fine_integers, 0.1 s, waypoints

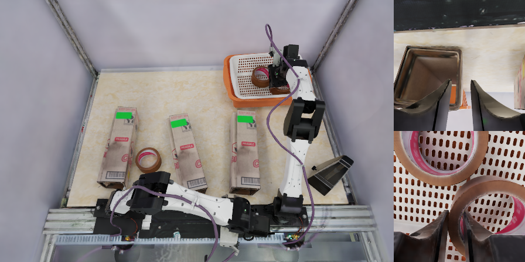R 579 -324 75, 54 14 -83, 24 -97 -1, 16. L 38 -115 73, 37 -1 -93, 5 100 0, 23. Camera -176 -26 961, 49 5 -87, 5 -100 -3
57901,-32370,7539,-29148,-3501,-8834,1606,3824,-11539,7261,640,27579,-68,2343

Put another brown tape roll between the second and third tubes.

57703,-31977,10869,-29252,-3417,-8754,0,2324,-9674,10543,-1143,27680,-2234,2942
